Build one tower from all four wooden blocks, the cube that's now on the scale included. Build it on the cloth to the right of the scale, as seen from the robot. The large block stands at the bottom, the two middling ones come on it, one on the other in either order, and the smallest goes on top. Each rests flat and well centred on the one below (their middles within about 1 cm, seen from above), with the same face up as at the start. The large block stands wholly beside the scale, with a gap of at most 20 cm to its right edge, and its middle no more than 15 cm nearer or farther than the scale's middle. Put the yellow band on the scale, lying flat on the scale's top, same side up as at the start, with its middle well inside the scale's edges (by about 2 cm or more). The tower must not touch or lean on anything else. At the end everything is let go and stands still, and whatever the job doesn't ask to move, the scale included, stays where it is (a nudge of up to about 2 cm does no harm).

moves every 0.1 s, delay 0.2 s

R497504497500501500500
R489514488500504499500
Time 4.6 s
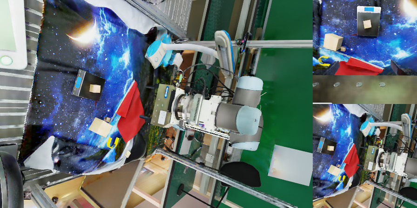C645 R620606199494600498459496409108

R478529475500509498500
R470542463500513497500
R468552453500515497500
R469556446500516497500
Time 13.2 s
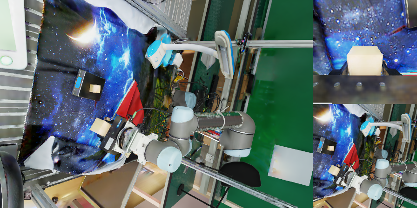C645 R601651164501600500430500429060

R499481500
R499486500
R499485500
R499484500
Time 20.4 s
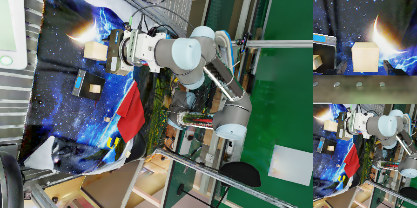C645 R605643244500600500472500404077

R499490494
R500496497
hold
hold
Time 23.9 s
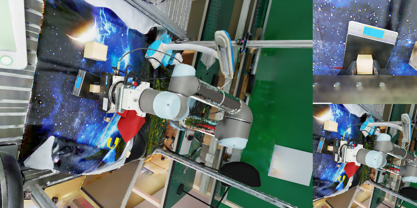C645 R599654209500600500477500403033

R500493500500500500471
R500489500500500500471
R499485500500500500471
R499485500
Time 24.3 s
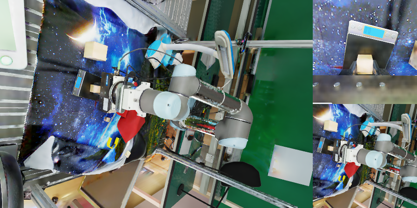C645 R600654209500600500477500403029

R499490500
R500495500
hold
hold
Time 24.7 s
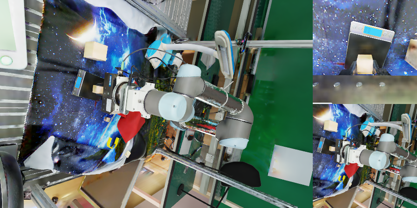C645 R600649209501600500477500403029

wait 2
R500490523500501500490
R506469573500503500490
R516451616500505500490
R521456607500505500490
R514478556
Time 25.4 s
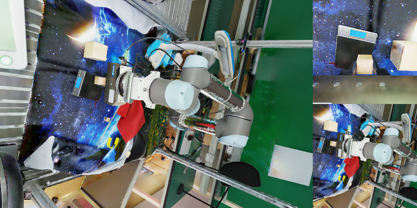C645 R600645218500600500476500403029

R504495515
hold
hold
hold
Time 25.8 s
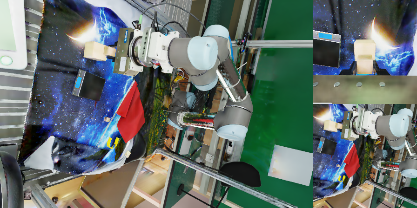C645 R606633245500600500471500404029

R500507500
R500513500
R500517500
R500518500
R500517500
R500517499
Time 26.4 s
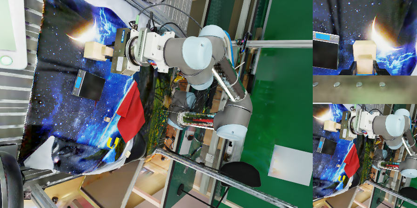C645 R605637245500600500471500404030

R500512499
R500508500
R500504500
R500503500
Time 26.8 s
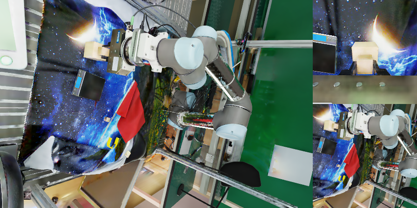C645 R605642244500600500471500404030

R500502500500500500519
R500501500500500500519
R500501500500500500515
hold
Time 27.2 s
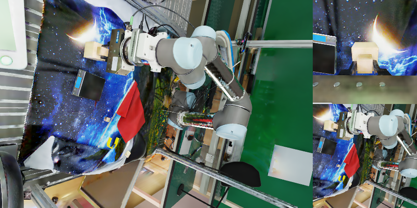C645 R605643244500600500471500404039

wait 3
R500494500
R500488500
R500483500
R500481501
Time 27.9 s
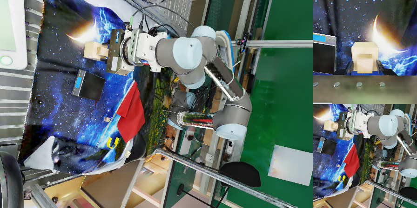C645 R605643244500600500471500404047

R500484501
R500485497500503500500
R500485494500506500500
R500484491500508500500
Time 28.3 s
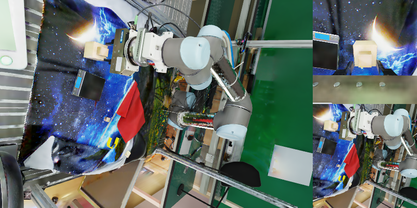C645 R605637244501600499471500404047

R500486493500507501500
R501491496500504501500
R500495499
hold
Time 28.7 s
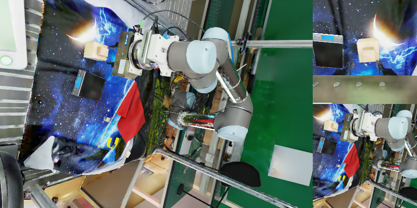C645 R606633242500600499463499407047

R500498500
R500498500
R500498500
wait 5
R498501493
R491505470500501500500
R484510438500503500500
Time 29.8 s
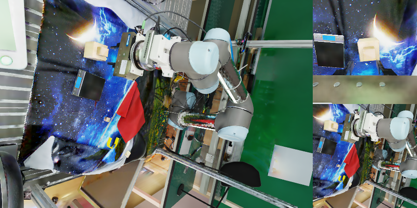C645 R606632241500600499462499407047

R480515406500504500500
R483519383500505500500
R491522367500505500500
R503524359500506499500
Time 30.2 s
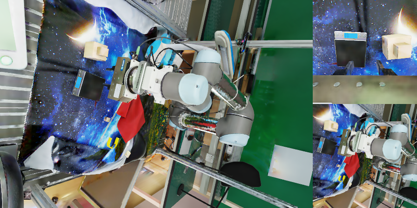C645 R600636217500600499459499409047

R516525360500506499500
R527524368501506500500
R535522383501506500500
R537519402500505500500
